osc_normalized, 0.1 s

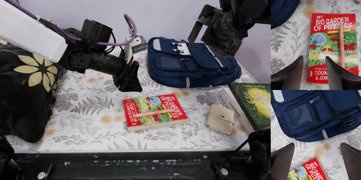R 324 -239 204, 82 -14 -55, -34 -90 -29, 87. L 257 -20 105, 20 -86 -46, -98 -22 -2, 41. Camera -168 2 437, 76 -2 -65, -2 -100 1

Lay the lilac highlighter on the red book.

[0.000, 0.000, 0.000, 0.000, 0.000, 0.000, -1.00, 0.097, 0.008, 0.003, -0.002, 0.001, 0.012, -0.04]
